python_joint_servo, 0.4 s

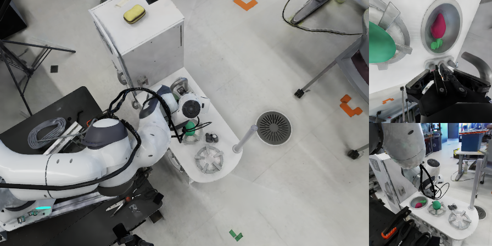R joints -28 91 36 -75 -25 166 -7, 698 106 69, 24 44 -87, -10 90 43, 10. Camera 386 -348 1366, 17 26 -95, 84 -55 0
arm.servo_j([-0.492, 1.588, 0.626, -1.312, -0.442, 2.889, -0.121])
arm.gripper.move(0.010)

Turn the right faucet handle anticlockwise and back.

arm.servo_j([-0.478, 1.617, 0.632, -1.268, -0.439, 2.878, -0.131])
